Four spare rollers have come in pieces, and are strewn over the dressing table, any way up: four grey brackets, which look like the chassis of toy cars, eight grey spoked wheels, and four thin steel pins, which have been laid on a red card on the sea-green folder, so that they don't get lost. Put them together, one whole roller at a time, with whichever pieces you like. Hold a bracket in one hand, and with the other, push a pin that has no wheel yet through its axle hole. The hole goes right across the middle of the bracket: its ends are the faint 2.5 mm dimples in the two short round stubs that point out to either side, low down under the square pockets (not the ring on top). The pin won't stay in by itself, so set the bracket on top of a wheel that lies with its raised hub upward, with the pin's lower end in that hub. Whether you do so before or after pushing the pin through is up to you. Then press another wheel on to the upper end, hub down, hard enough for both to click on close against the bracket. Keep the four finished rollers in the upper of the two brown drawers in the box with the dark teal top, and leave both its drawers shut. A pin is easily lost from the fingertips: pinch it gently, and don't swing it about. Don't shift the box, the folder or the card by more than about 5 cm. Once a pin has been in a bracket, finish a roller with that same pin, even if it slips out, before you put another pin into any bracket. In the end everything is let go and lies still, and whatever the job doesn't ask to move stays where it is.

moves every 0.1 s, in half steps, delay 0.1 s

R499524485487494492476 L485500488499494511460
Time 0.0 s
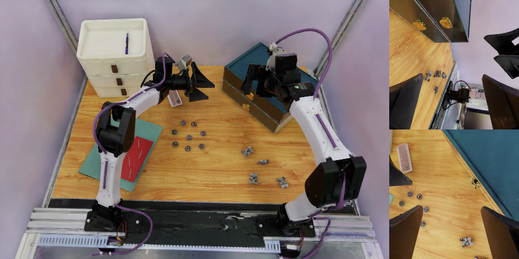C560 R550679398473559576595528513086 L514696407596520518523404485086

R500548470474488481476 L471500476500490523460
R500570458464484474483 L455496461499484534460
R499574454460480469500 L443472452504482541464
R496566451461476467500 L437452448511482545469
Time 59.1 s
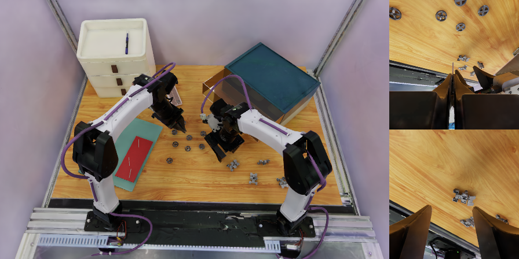C560 R527725351487599501578510562061 L486704367526596503564480574000

R543528470479506457500 L469550509490476539500
R538528474479506457500 L472544510492478537500
R533526474480504467500 L478540510494482532500
R533526474480504467500 L478540510493484530500
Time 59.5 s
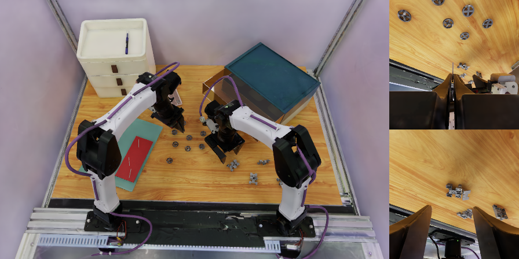C560 R530727350500600497580502559061 L485705368517598503560487579000

R533524472480504467500 L478542510494484532500
R529524475481504464500 L478540510494482532500
R531528474481504462500 L476540510493482534500
R528522471483504468500 L478540510493486530500
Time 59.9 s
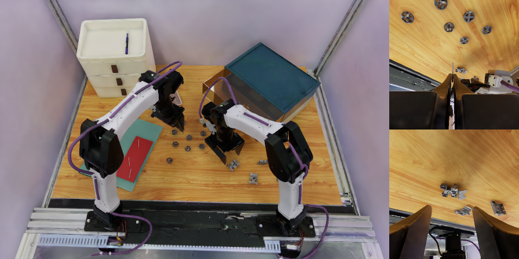C560 R531729350510599493582496557061 L484705369512599503556491582000

R527516474485502475500 L477540508494488525500
R523510475487500481500 L478542503495492523500
R519508476488500485500 L480540503495494521500
R517508477488500485500 L482540504495494521500
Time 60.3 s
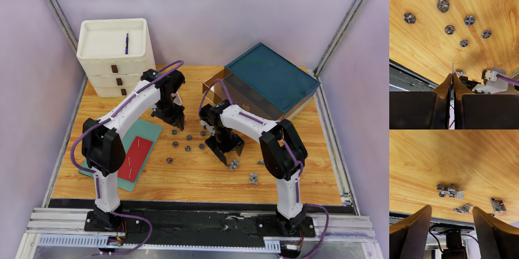C560 R533730350515598491582493556061 L484705369509600503555492583000

R517508477487498486500 L482540504495494521500
R514508478489498487500 L484536503496496518500
R511506483491498493500 L489524504498498513500
R506502492 L492508503502498506500
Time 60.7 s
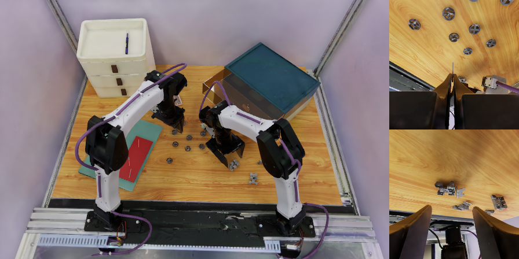C560 R534731347520597486582491557061 L482710370502600500553499585000

R505500496 L494500502
hold
hold
hold
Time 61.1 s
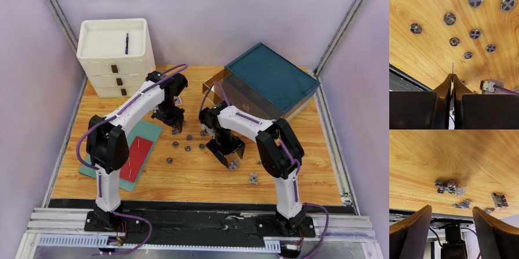C560 R534731347521597486582491557061 L481711370500600501553499585000

hold
R501518502
R499530504500502500500
R498534507
R499540504
R499538504 L502496499
R499534503 L502494499
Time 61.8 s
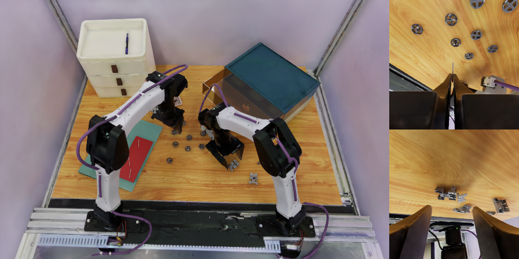C560 R534735347521597485582491557061 L481711370499600500553500585000

R499532504 L502494499
R499532503 L503494501
R501532502 L503494501
R501532502 L503494501
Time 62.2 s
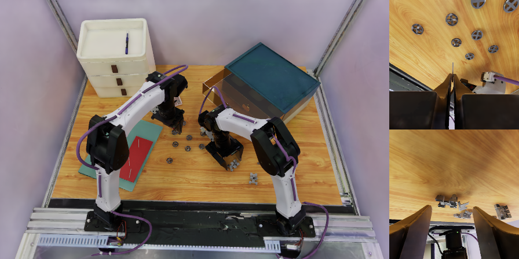C560 R534738347521597486582491557061 L481711369500600500553500585000

R501526502 L500494500
R501520502 L500496500
R501514502
R502512499
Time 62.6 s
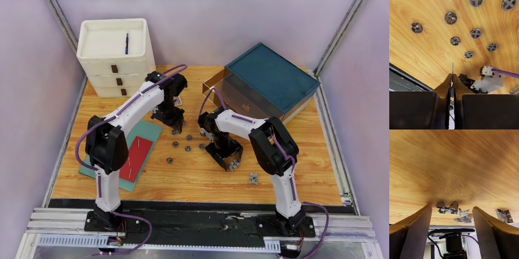C560 R534739348521597486582491557061 L481710369501600501553499585000

R502512499
R502510499
R500506500
R500506500
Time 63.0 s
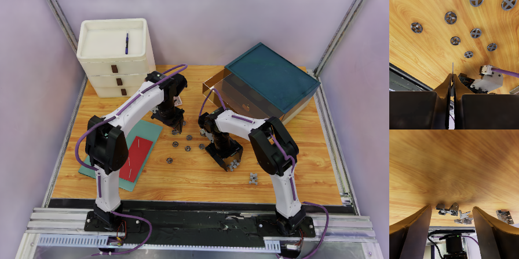C560 R534740348521597486582491557061 L481710369501600501553499585000

R500506500
R500506500
R500506500
R499506498
R500506500
R500506500
R500506500
R499506498
R499506498500500500494
R499506498500500500494
R502506499500500500488
R504504501501500497488
R504504501501500497488
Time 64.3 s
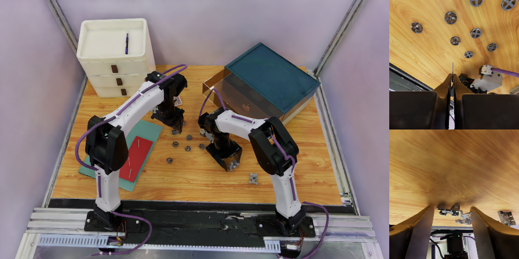C560 R533740347519597484582493557049 L481710369501600501553499585000

R505502502501498496488
R508502504501498496488
R506502504501498496494
R506502504503498497494
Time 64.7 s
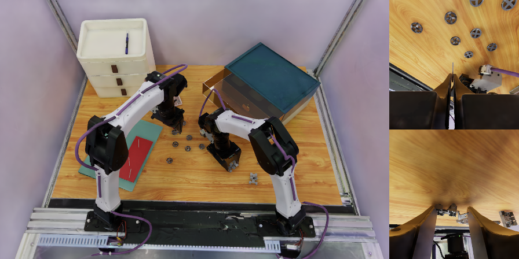C560 R533740347519597484582493556045 L481710369501600501553499585000

R504504505503498497494
R504504505503498497504
R506502504
R506502504
R506502504
R506502504
R506502504
R506502504
R508480504
R508460504
R498432507504498499500
R486404509506498504500
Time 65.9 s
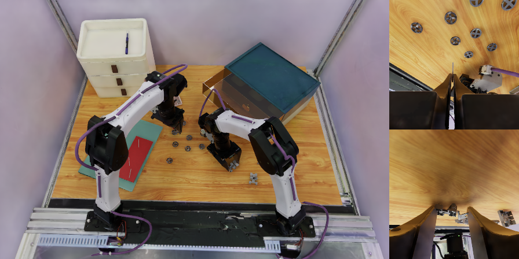C560 R535739348523596486581489557045 L481710369501600501553499585000

R477394508505498509500
R468404507514496523500
R464418500522492533500
R456428500530488545500
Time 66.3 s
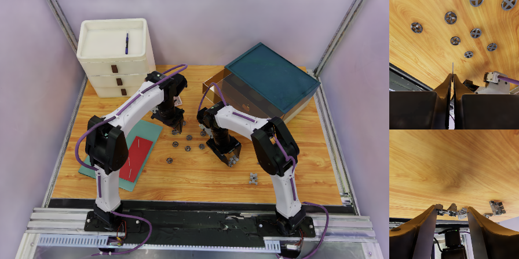C560 R533732350520597490582489557045 L481710369501600501553499585000

R446438504535484551500
R436452510536480555500
R429460516539480557500
R422462520539478558500
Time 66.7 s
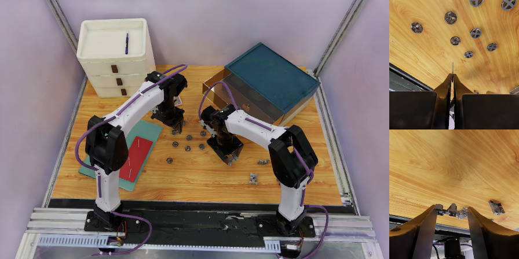C560 R531729349505600506580492559045 L481710369501600501553499585000

R419460524540478560500
R416454527542476562500
R414452527545476563500
R412448528545474563500
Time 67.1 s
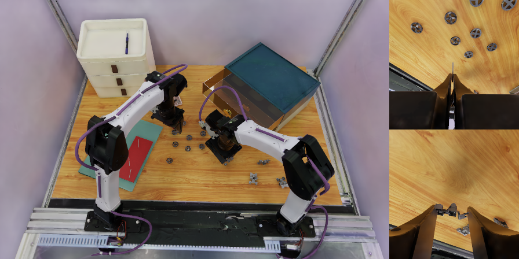C560 R526730351486597521577497563045 L481710369501600501553499585000

R409444531548474564500
R408440534548474564500 L519508493
R405436533548472564500 L539516484
R405430533549472563500 L537516485
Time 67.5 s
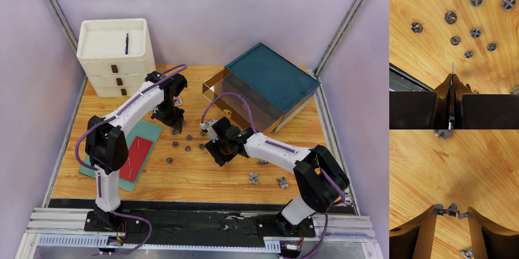C560 R521731352467588534573501568045 L482710369501600501553499585000

R405426533549472563500 L528516490
R407422532549472563500 L512516498
R409416531549472561500 L503516501497496503500
R411412531550472559500 L501516502497496503500
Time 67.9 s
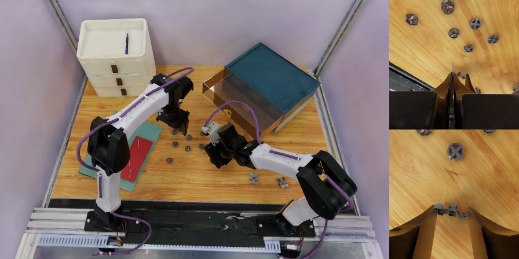C560 R515733354450575544569504572045 L486710367501600502555498584000

R413408530550474559500 L501516502497496503500
R417406529549474557500 L499514503
R418406526549474555500 L501508502
R421412523546474554500
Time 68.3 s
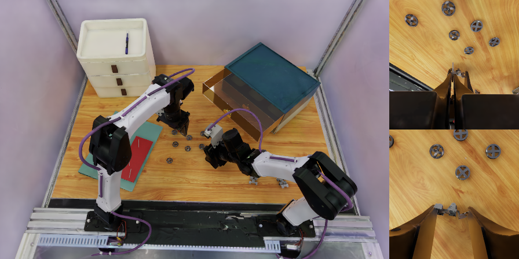C560 R510731357436558551564504576045 L486712368500600501553499585000

R427420521545474550500
R430422518544474548500
R434416518544476546500
R424420524540478541500
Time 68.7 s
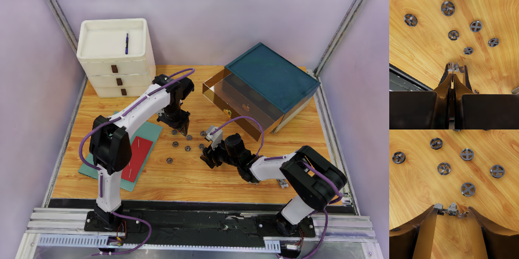C560 R505732358427543553560504580045 L486712368500600501553499585000

R419424528533482535500
R426426525527484529500
R426424525524484526500
R426416532526486525500
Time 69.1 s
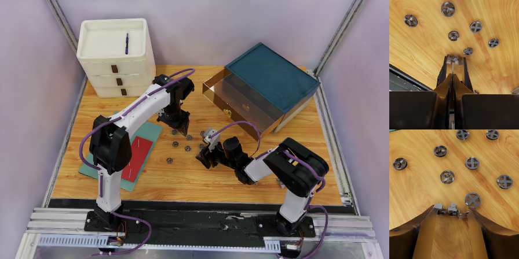C560 R501735360424538553558503582045 L486712368500600501553499585000

R428424529523486524500
R434432523520488523500
R443432520520488521500
R445430519520488521500
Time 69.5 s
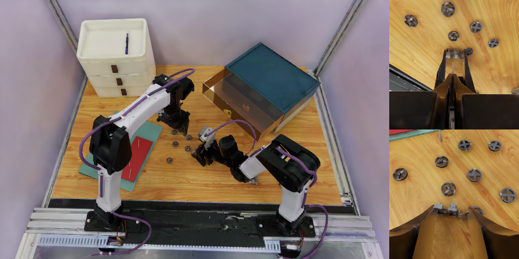C560 R497735362423536552557502582045 L486712368500600501553499585000

R446432521518488521500
R445436519517490519500
R445440519517490519500
R451440513515490518500
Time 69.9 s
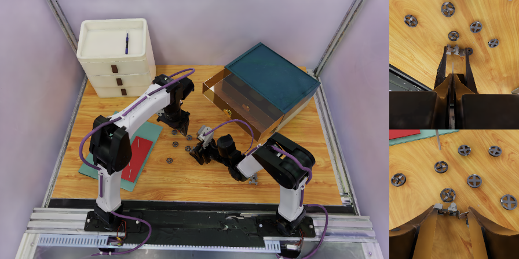C560 R494735364422533553556502583045 L486712368500600501553499585000

R455438509514488516500
R460440507514488516500
R462440507513490514500
R462440507513490514500
R462440507513490514500
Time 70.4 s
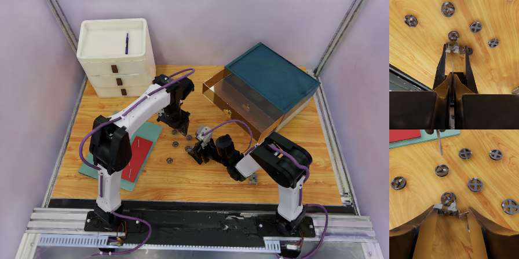C560 R493735365422532553556501583045 L486712368500600501553499585000

R466444505512490515500
R475452502510492511500
R485464499508494510500
R491472499505496507500
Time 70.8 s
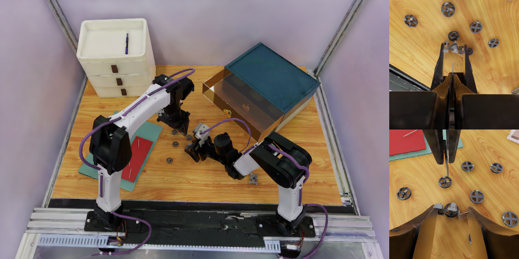C560 R490731366419528552554501584045 L486712368500600501553499585000

R494474500505496507500
R497480503504498505500
R499490503
R501498504
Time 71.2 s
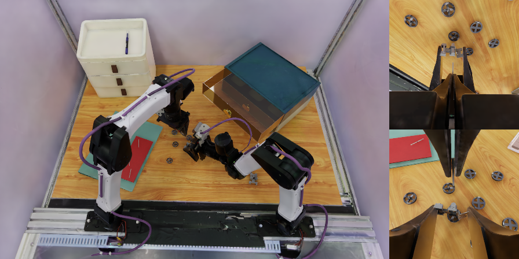C560 R488727365417524550552501585045 L486712368500600501553499585000

R503504503
R503504503
R503504503
R503504503
R503504503
R503504501
R503504501
R503504501
R503504501
R500504500
R500510500 L502510499
R502514499 L504520499
R503520501 L508528497
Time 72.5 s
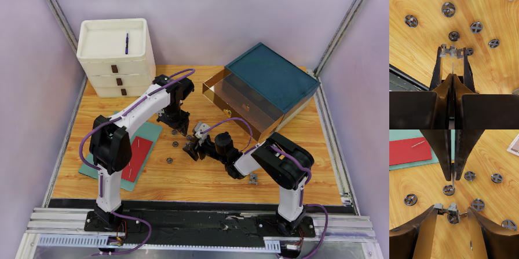C560 R488727365417523550552500585045 L486714367499600500553500585000

R503524501 L510530499503500501500
R502528499501502497500 L515528501
R504532499 L515526501
R504528499 L514524504
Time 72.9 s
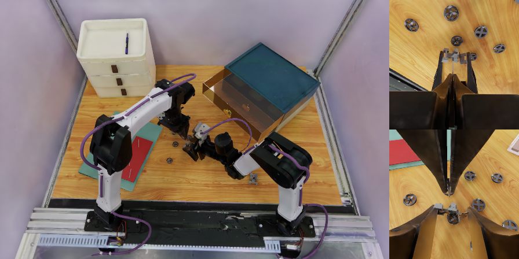C560 R488728366417523551552500585045 L486718366499600500554501584000

R506524500 L510514505
R506524500 L510514505
R508526499 L511514502
R508530499 L511518501504498501500
